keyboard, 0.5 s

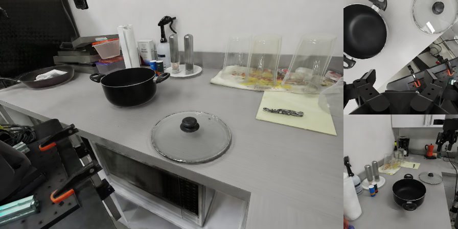R -235 -20 531, 3 100 1, 33 0 -95, 85. Camera 350, -5 54 84, 100 9 0

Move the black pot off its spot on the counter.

> d19 f79 w151 q4 j1
